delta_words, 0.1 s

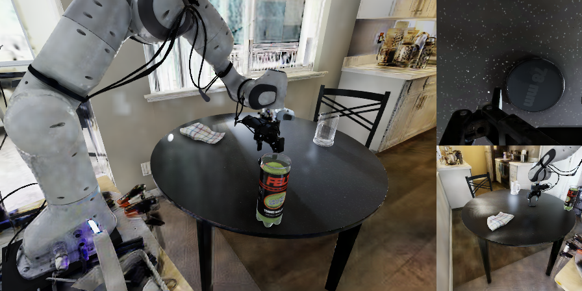R 203 459 783, 0 100 0, -53 0 85, 87. Camera 503, -1 47 88, 100 1 0

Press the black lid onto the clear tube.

R right 2 down 9 away 2 tipaway 0 open 1
